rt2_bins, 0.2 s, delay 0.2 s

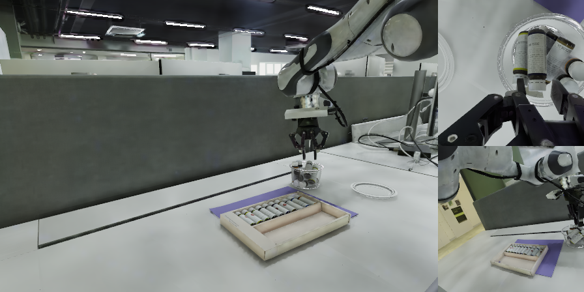R 701 -282 102, -13 1 -99, 88 46 -11, 30. Camera 150 499 354, 80 -55 -22, -57 -82 -2

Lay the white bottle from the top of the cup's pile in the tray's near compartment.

0 128 128 128 128 128 128 163
